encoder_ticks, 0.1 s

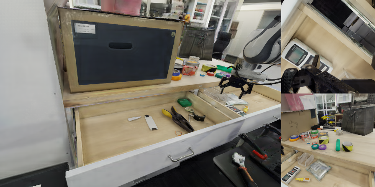R joints 3 5 -13 -155 1 161 40, 405 -71 -15, 1 0 -100, 79 61 1, 85. Camera 33 705 311, 78 -42 -47, -43 -90 10
2081,2109,1903,287,2065,3884,2502,85

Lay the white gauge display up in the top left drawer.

2004,2138,1904,306,2081,3887,2135,85
